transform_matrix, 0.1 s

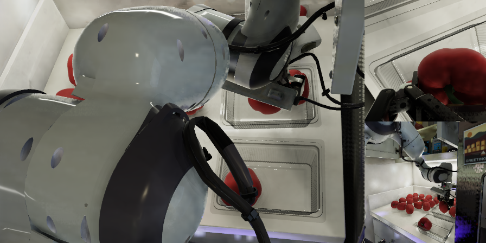R 534 -230 103, 14 4 -99, 44 89 10, 77. Camera -34 -200 848, 57 18 -80, 1 -98 -21
matrix: -0.888 0.438 0.138 0.534 0.447 0.893 0.043 -0.230 -0.105 0.100 -0.989 0.103; gripper: 0.077

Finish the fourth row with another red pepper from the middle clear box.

matrix: -0.888 0.438 0.139 0.536 0.447 0.894 0.043 -0.230 -0.105 0.100 -0.989 0.105; gripper: 0.037
